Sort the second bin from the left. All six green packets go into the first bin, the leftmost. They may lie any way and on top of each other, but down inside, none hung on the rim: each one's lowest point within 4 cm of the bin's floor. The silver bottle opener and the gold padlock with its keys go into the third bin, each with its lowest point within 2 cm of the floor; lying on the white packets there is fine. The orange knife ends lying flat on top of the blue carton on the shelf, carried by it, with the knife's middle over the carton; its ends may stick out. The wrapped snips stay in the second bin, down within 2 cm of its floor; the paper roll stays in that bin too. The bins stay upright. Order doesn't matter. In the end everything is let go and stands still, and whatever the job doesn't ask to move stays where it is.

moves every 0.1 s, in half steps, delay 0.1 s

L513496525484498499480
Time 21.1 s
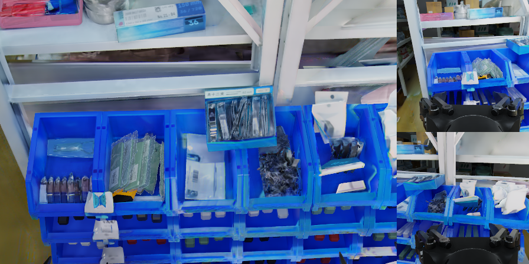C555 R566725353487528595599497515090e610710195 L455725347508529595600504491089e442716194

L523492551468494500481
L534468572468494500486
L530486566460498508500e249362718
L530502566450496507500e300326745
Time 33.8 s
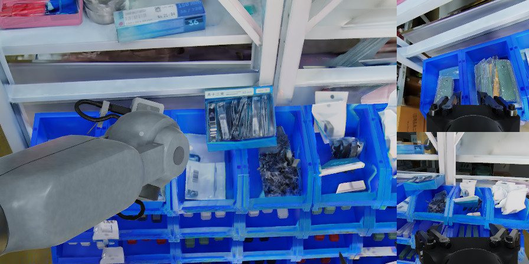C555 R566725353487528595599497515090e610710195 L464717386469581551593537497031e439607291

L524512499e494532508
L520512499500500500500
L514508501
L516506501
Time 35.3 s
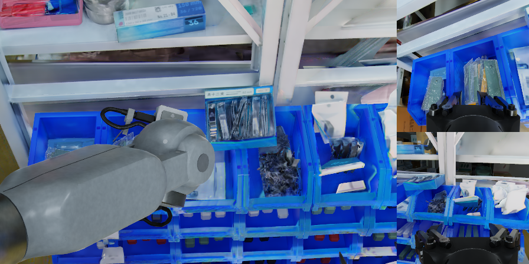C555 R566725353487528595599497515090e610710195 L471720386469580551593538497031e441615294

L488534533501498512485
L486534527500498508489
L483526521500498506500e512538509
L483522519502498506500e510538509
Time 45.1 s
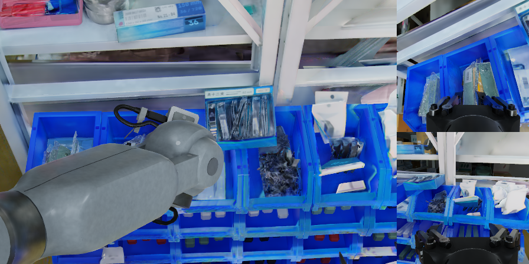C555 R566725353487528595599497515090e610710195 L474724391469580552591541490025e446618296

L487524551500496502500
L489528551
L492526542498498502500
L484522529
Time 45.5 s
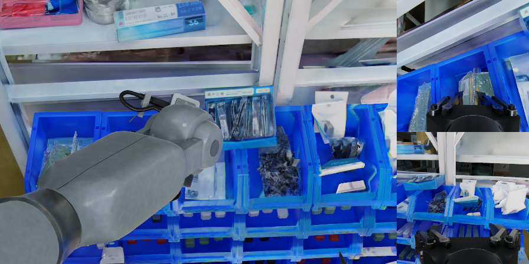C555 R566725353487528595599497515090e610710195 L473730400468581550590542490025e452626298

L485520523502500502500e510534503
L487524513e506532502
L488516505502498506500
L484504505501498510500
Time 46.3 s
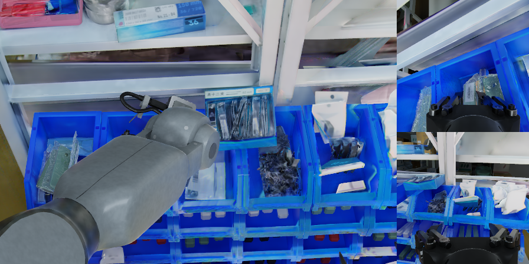C555 R566725353487528595599497515090e610710195 L468735403463578551587548491025e456633299

L486504501500500506500
L488504501
L492500502
L496500502
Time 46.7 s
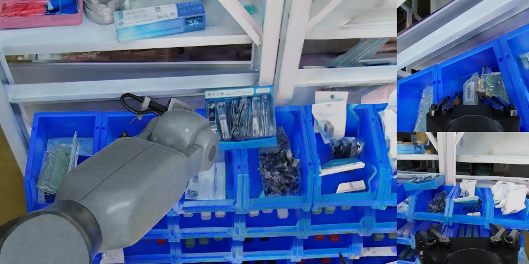C555 R566725353487528595599497515090e610710195 L467736403461577551586550491025e457634299

L496498502
L498498502
L496498504
L498498502
hold
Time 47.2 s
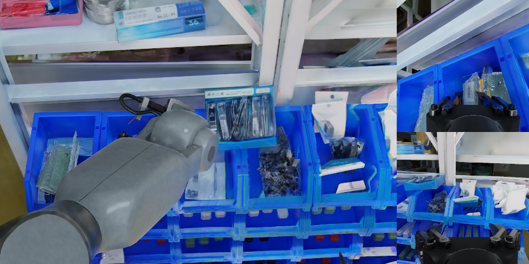C555 R566725353487528595599497515090e610710195 L466735403460577551586550491025e457634299

hold
hold
L496502500500500502492
L492506500500500502492
L494506500500500500485
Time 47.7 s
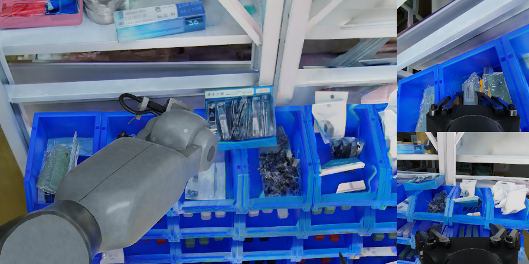C555 R566725353487528595599497515090e610710195 L465736403460576551586551491019e457634299

L498502500500500500487
L496500500500500500489
L496500500500500500491
L496500500500500500495
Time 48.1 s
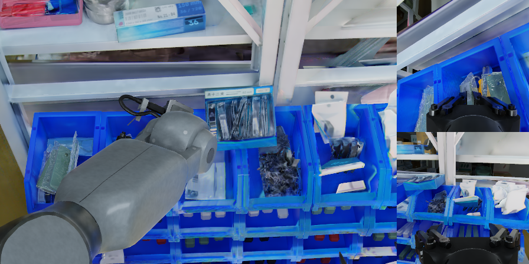C555 R566725353487528595599497515090e610710195 L466736403460576551586551491011e457634299

L496500500500500500495
L498500500500500500495
hold
hold
L506486498500488498490
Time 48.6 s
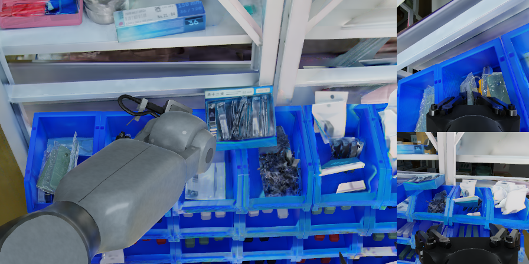C555 R566725353487528595599497515090e610710195 L465736403460576551586551491011e457634299

L512472499500478496490
L518448503501480486492
L520430503501486476493
L502404504504492470495
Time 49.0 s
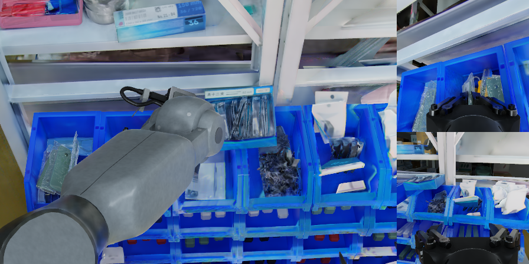C555 R566725353487528595599497515090e610710195 L468728402461581545591542502008e454630298

L498394502504498466495
L474424499504502466492e398450470
L454456495504504470492e400472466
L456484492501502478492
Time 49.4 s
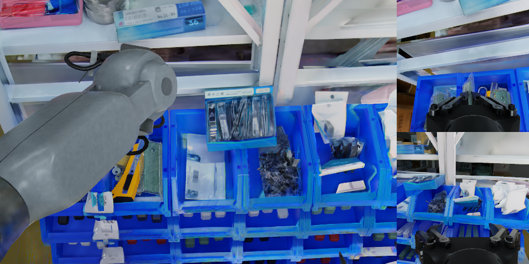C555 R566725353487528595599497515090e610710195 L461713402480586547598520504008e438620294

L456494496501502482492
L452502495503502480492
L436506496503500482492
L462528500503500488492e481498489
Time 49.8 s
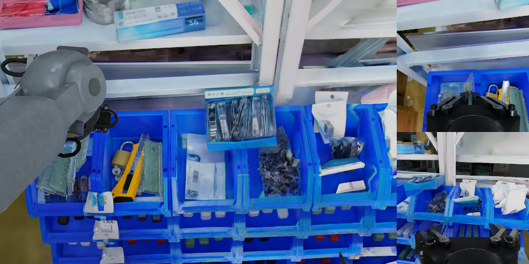C555 R566725353487528595599497515090e610710195 L449714401492587548600507503008e426620289

L490548501e508504504
L492552500
L496528502
L500524502
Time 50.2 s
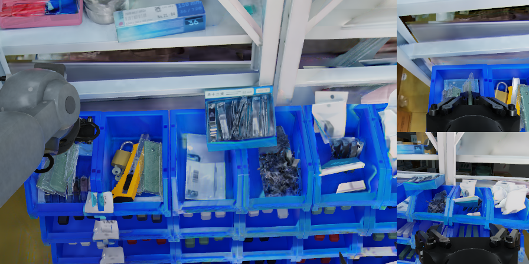C555 R566725353487528595599497515090e610710195 L447722400494588548600505503008e425621289

L504524504
L504528500e518498509
L504522502e522492509
L500512504
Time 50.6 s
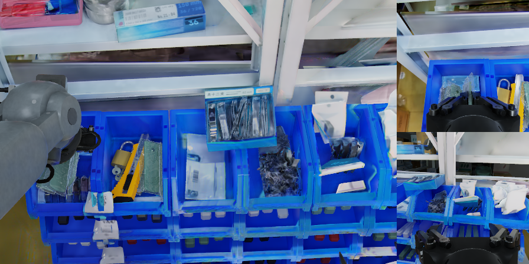C555 R566725353487528595599497515090e610710195 L448727401495587548600505503008e426623290

L498516502
L502518500
L504516502
L506512504e516496507
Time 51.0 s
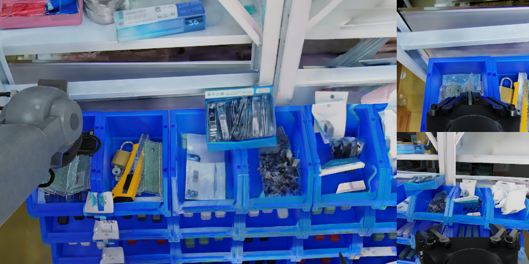C555 R566725353487528595599497515090e610710195 L447730401494587548600505503008e428623291

L504508502e514492505
hold
L502492506
L504494504
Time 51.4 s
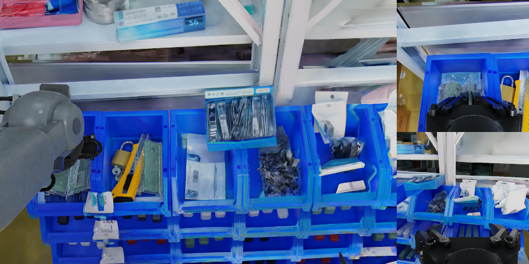C555 R566725353487528595599497515090e610710195 L447732400494588548600505503008e429623291

L504494504
L504496504
L504498502
hold
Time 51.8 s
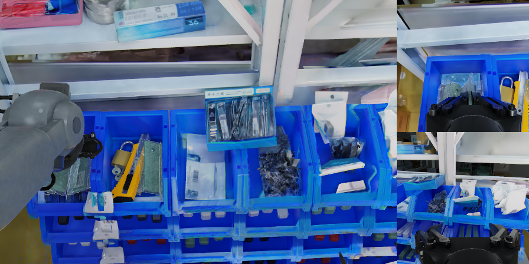C555 R566725353487528595599497515090e610710195 L447731401494587548600505503008e429623291

hold
hold
L500498500500500498514
L500496500500500498508
L503450486502500498505
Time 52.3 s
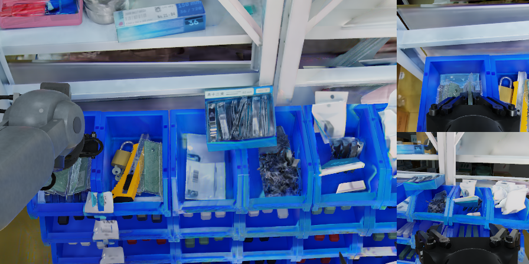C555 R566725353487528595599497515090e610710195 L447731401495587548600505503015e428620290

L508408472
L530422464512502493500
L553468451519504487500
L558506431515506485500
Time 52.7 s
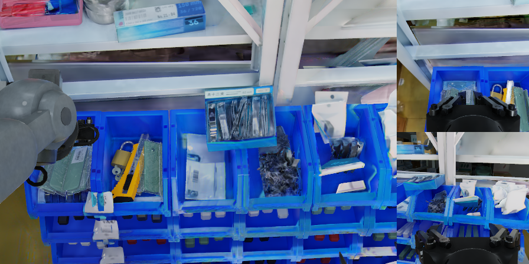C555 R566725353487528595599497515090e610710195 L451717395498583556600500504015e420612284

L562502437517506485500
L561498443521506485500
L561504441519506485500
L559510441517504487500
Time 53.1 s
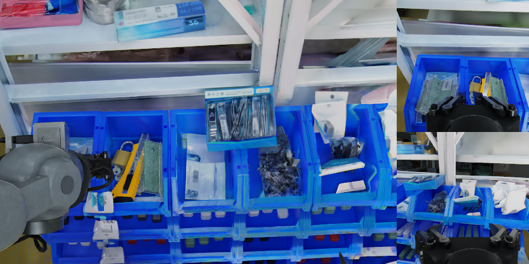C555 R566725353487528595599497515090e610710195 L462716385508573568599489500015e411612277

L559510445517504487500
L557514447515506487500
L538514462506504492500
L529520480
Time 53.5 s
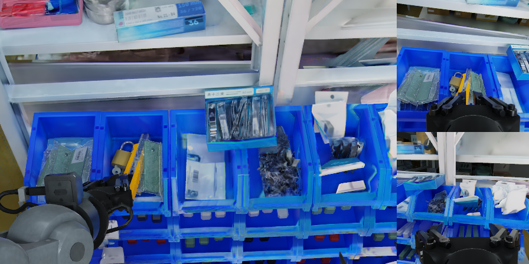C555 R566725353487528595599497515090e610710195 L472717377516564575598481496015e407615274

L526522493500500500500e505526512
L526524493e505528512
L520520495
L516514499502500498500
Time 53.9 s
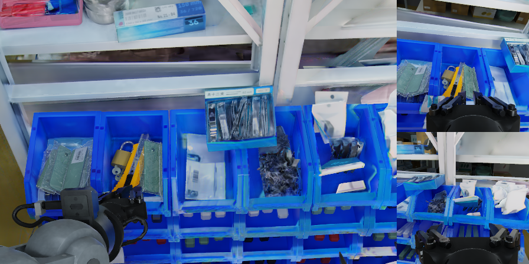C555 R566725353487528595599497515090e610710195 L477720376516564576598481496015e407618276

L514512499
L512516497
L514514499
L512512499
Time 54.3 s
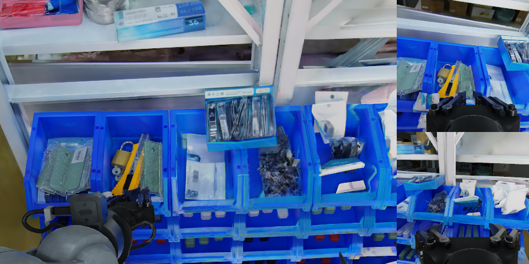C555 R566725353487528595599497515090e610710195 L480722376516562576598480495015e409620278

L508510498
L504506498
L500504498
L500504498
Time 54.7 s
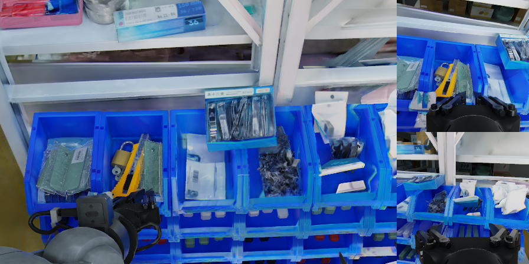C555 R566725353487528595599497515090e610710195 L481723376516563576598480495015e410621279

L500504498
L500504498
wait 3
L493510512490500491507
L489520523481498481507
L476518537479496477505
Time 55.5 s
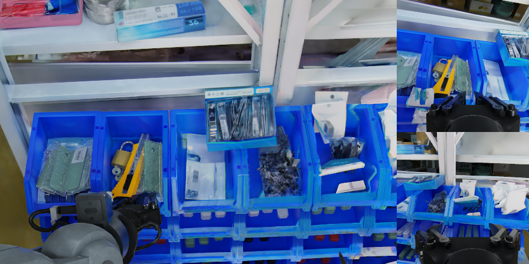C555 R566725353487528595599497515090e610710195 L481726377521567571596474497020e409622279

L476520537479496477500
L480522535485496483500
L488524531491496489500
L497518520494498494500
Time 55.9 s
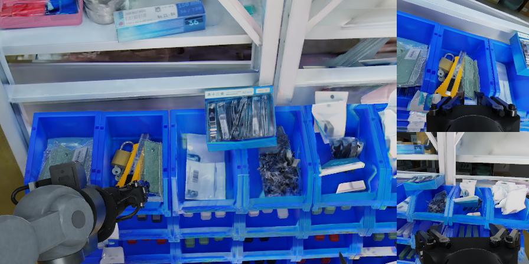C555 R566725353487528595599497515090e610710195 L478730383528572563592461503021e409626279

L501514514
L503514512
L508516508e506520506
L506512508e502518504
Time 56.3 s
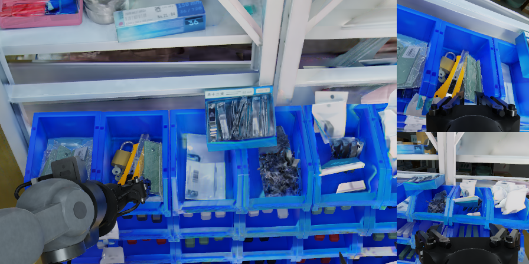C555 R566725353487528595599497515090e610710195 L479733386529572563592460503021e411629281

L506510506
L508510506
L510510507
L506506504
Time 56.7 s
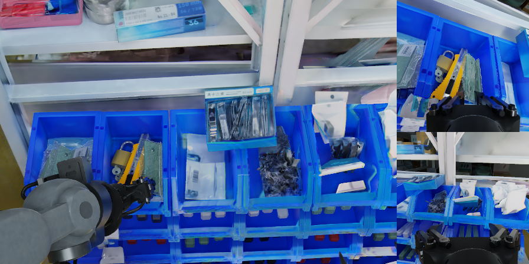C555 R566725353487528595599497515090e610710195 L480735387529572563592460503021e412631282

hold
hold
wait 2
L496500502500500500492
L494502502500500500492
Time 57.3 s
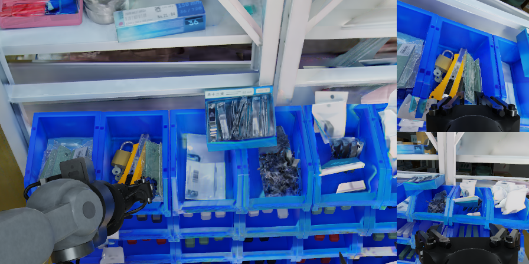C555 R566725353487528595599497515090e610710195 L480736387529572563592460504019e413632282

L496502500500500500487
L498502498500500500489
L498502498500502500491
L496502498500502500493
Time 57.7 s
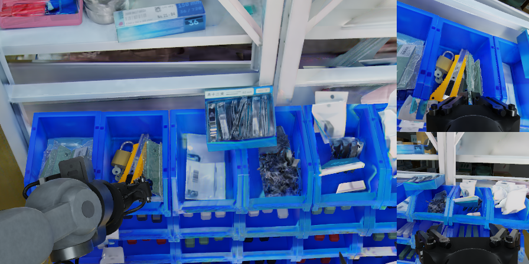C555 R566725353487528595599497515090e610710195 L480735387529572563592460503007e413632282

L496502498500500500495
L498502498500500502495
hold
hold
